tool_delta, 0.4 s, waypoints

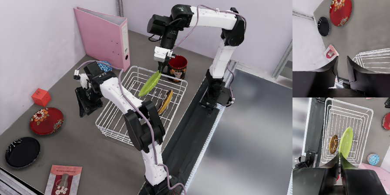R 65 756 760, -24 77 -59, -96 -10 25, 5. L -253 846 608, -64 76 8, 63 47 62, 31. Camera 1031, 0 78 63, 100 0 0

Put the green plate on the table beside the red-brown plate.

R489581515482498480495 L499500500500500500501
